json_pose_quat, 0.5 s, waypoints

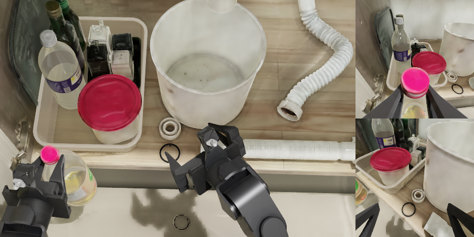R 451 7 375, 73 55 -41, 60 -80 1, 99. L 386 250 435, 96 -9 -26, -10 -100 1, 30. Camera 107 22 1234, 42 1 -91, 3 -100 0
{"right": {"position": [0.451, 0.007, 0.375], "rotation": [0.168, -0.794, -0.269, -0.519], "gripper": 0.099}, "left": {"position": [0.386, 0.250, 0.435], "rotation": [0.033, 0.793, -0.035, 0.607], "gripper": 0.030}}

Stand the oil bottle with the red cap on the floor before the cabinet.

{"right": {"position": [0.474, 0.114, 0.331], "rotation": [0.178, -0.793, -0.269, -0.516]}, "left": {"position": [0.383, 0.259, 0.313], "rotation": [0.045, 0.809, -0.067, 0.582], "gripper": 0.000}}
